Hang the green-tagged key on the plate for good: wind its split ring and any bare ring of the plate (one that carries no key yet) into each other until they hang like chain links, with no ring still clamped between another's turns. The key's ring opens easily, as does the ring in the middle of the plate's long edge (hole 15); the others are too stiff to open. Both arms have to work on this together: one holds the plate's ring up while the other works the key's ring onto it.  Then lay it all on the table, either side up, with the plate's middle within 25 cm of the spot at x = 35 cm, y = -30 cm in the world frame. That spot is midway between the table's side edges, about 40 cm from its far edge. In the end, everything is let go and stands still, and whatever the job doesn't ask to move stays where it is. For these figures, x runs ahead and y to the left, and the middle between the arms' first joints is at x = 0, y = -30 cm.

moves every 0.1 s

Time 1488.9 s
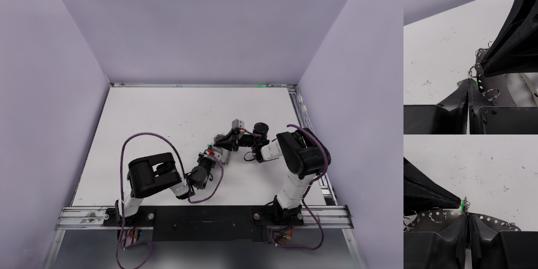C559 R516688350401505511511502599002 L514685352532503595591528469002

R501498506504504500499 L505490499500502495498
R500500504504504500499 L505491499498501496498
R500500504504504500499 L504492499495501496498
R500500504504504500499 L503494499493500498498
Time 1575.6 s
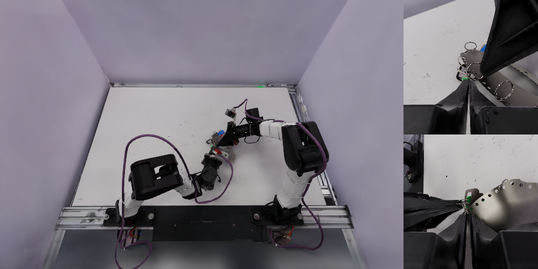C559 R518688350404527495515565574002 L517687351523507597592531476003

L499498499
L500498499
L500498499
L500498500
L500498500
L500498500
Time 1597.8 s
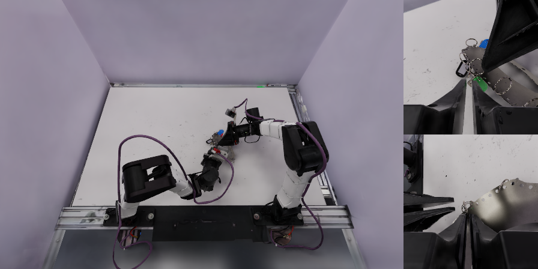C559 R518688351404527495515565574002 L516684349522512597593526475010

L496499500482498492500
L494508501480498494500
L492516499478499496500
R499500501503501499499 L491519498477499497500
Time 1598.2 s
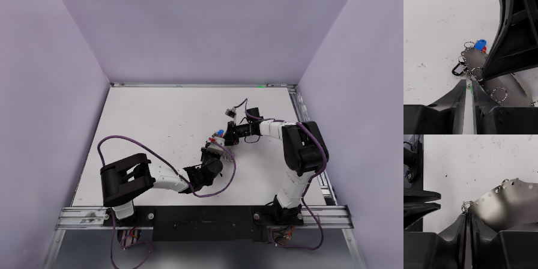C559 R518688351404527495515565574002 L516680350522525594596511474010

R498500502507501499499 L492517497477499496500
R498499503510502498499 L492515497477499496500
R498499502511503497499 L492514496477499495500
R499497504513504496499 L491513496477499495500
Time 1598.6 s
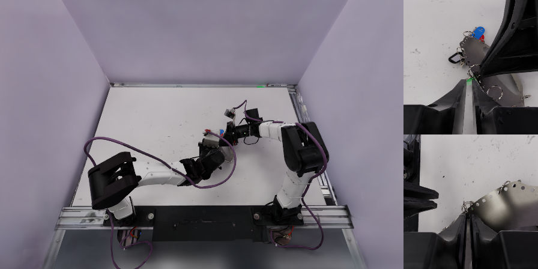C559 R517689351404528497515561578002 L514680351523540588597500475010

R498495506515504496499 L492512495477499495500
R498495507515504495499 L492511495477499495500
R499497507515504495499 L493510495477499494500
R499498507515505495499 L493509494477499494500
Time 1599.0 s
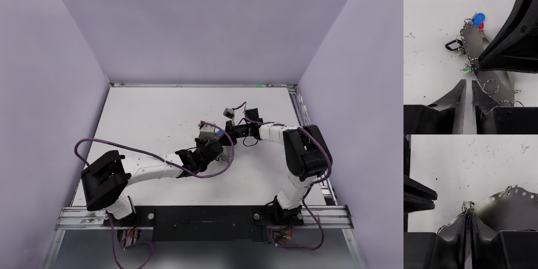C559 R516688351405530501517552584002 L512680351525555580597488478010

R500498507516505495499 L493508494477499494500
R501498507513504496499 L496508494483500496500
R501497508510504497499 L497508494488500498500
R502498507507503498499 L498509494493501500500
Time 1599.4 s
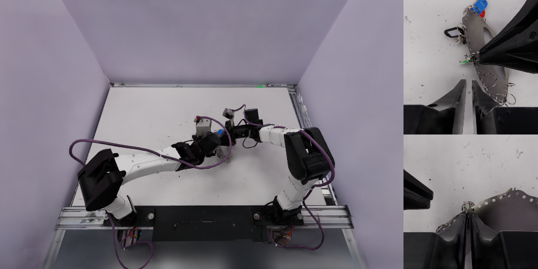C559 R515688352405531505520545587002 L511681350527565571596480481010

R503499505506503498499 L499507496496501500500
R503499504505503498499 L500504499
R503500503505503498499 L500503501
R502499503504502498499 L499503501
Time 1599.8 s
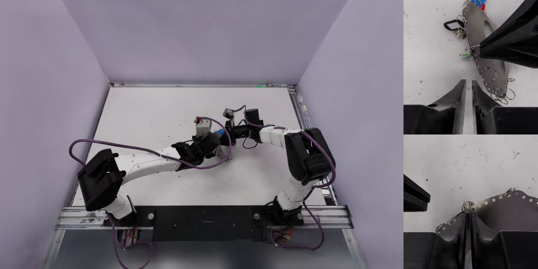C559 R515689352405532507521544588002 L511682349528566569596480481010

R502499503503502498499 L498503501
R501499503 L499502501
L499502501
L499502500
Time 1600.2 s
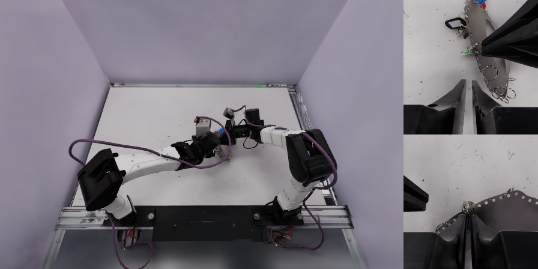C559 R516688353406533509523541588002 L511682350528567569596479481010

L499502500
L500502500
L500502500
hold
L500502500
L500502500
L500502500
R499499500503500500499 L499501502498500501500
R498499501507500499499 L498501503497501501500
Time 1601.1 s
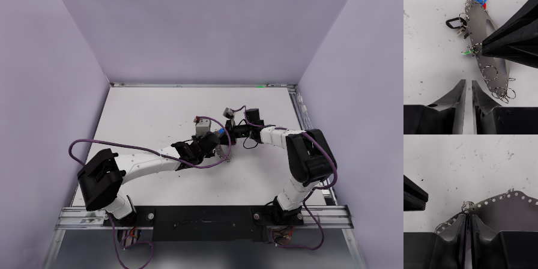C559 R516688353406534510523540589002 L511682350528567569596479481010

R497499502510500498499 L497500505495501501500
R496498503513501497499 L498499506494502501500
R496499504514501497499 L500497505494502502500
R497499506514502497499 L500498504493503502500
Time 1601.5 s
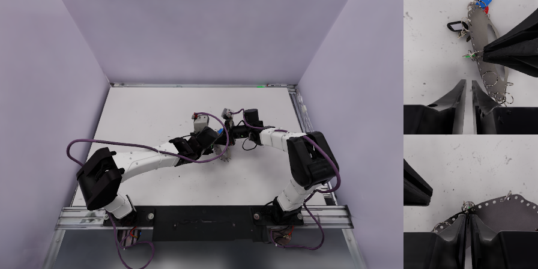C559 R514688353407535512524531592002 L510681352528569566596477483010

R497500507514502497499 L500501503493504503500
R498500508515502497499 L498503503493504504500
R498499508515502497499 L498503503493504504500
R498499508516502497499 L498502503493504504500
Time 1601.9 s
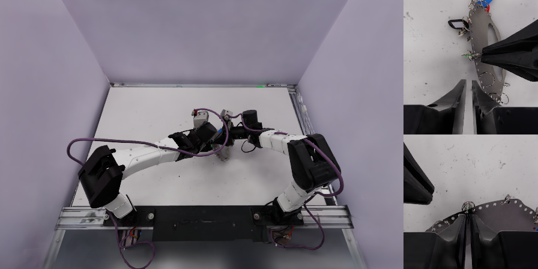C559 R514689354409537517525519595002 L509680354529573562596477483010

R498498508516503497499 L498502503493504503500
R497498508516503497499 L498501503493505503500
R498498508512503498499 L499502501494504503500
R500498508509502499499 L501503499495504503500
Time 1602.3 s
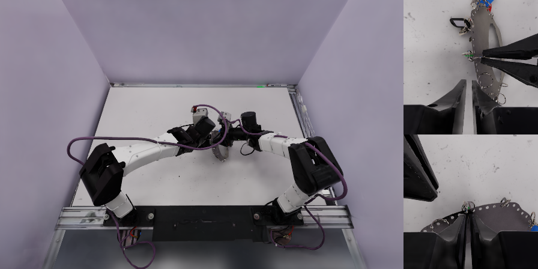C559 R513689355410538522526508596002 L508680356529576558596476483010

R501498508506502500499 L502503498497503503500
R501499506504502500499 L501503498498503503500
R501499505504502500499 L501502499499503502500
R501499504503501500499 L502501499499503502500
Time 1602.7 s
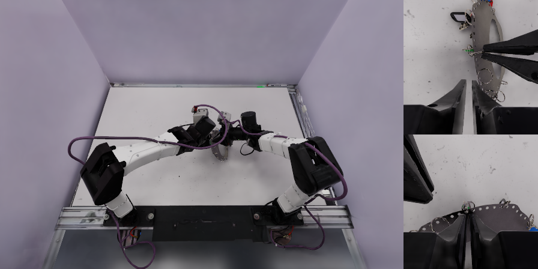C559 R513689356410538523527506596002 L508681355529577557596477482010

R501499503503501500499
R501499502
hold
hold
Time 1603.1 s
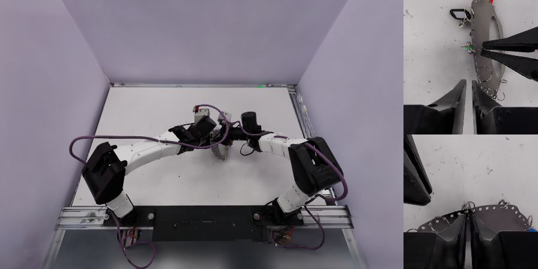C559 R513689356410537524528503596002 L509681355529578556596478481010

hold
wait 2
R499500500500500504499 L499500503498500499500
R498501500501500507499 L497501505496500498500
R496500500502500510499 L496502507494500497500
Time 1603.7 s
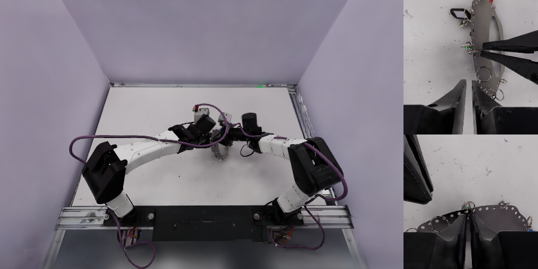C559 R513689356410535526528501596002 L508681356530579554595477481010

R493499500501500512499 L495503507493501497500
R492499501501499513499 L496503505493502497500
R492500502500499513499 L497503504493502497500
R493500501500499513499 L497503503493502496500
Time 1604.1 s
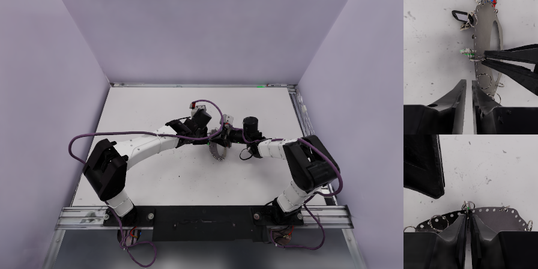C559 R511689356407526527528500596002 L507682359531581550595474483010

R494499501500499514499 L497502504492502496500
R495498501500499514499 L497503504492502496500
R495498502500499514499 L498502504492503496500
R495497502501499514499 L498503503492503496500
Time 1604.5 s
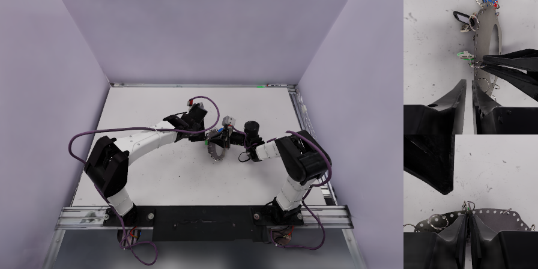C559 R509689357405514528529501596002 L505682362535583544594469485010

R495496501501499514499 L498503502492503496500
R497497500500499510499 L499502500494502497500
R498497500500500507499 L500501498496502498500
R499497501499500504499 L501501496498502499500
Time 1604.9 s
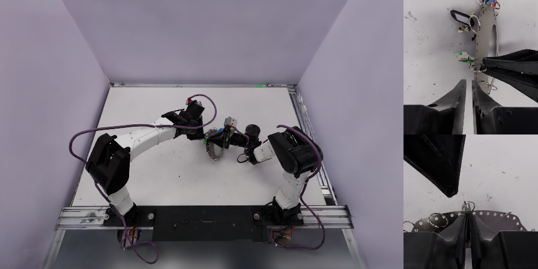C559 R508688357404504528528500596002 L504683362537584539593466485010

R500500500498500503499 L501500497
R500505500496500501499
R500507499495500501499
R501508499495499500499
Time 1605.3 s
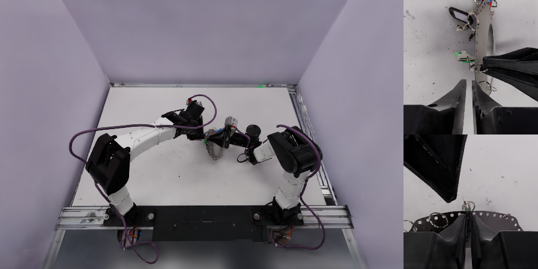C559 R508687357404502528528501596002 L504683362538584538593465485010

R501507500496500500499
R501504500
hold
hold
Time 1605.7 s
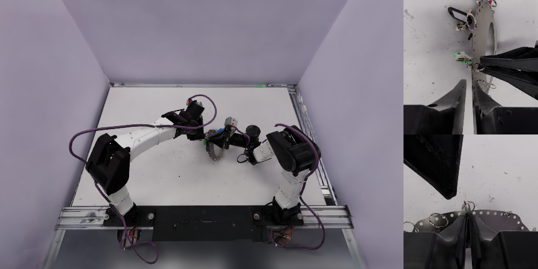C559 R508688356404503528528504596002 L505683362538584538592465484010

hold
L499500504494500502500
L499500508489500503500
L499500513485500504500
L497503511482501505500
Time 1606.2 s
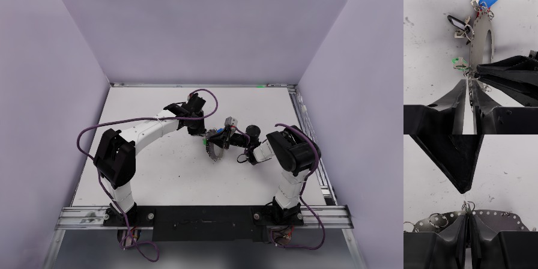C559 R508688357404503528528504596002 L505682367537587532593465488010

L495507504479502507500
L494507500478502507500
L493506498477502507500
L492506497476502507500
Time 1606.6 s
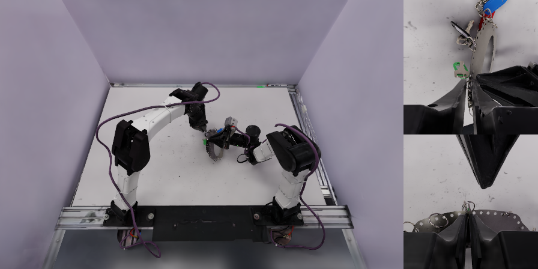C559 R508688357404503528528504596002 L506682373533593517594468492010

L492505497476502507490
L491506495476502508490
L491506488480502507500
L491509482484502506500
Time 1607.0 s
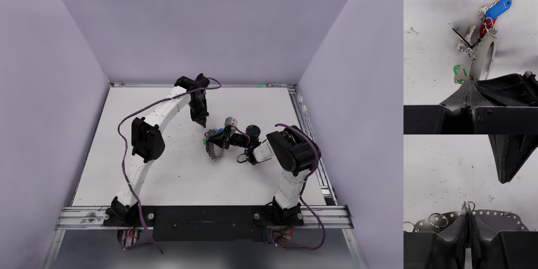C559 R508688357404503528528504596002 L506684377529596503596471496000

L491510477488501505500
L495508483492501503500
L499511489495501501500
L500510491496501501500
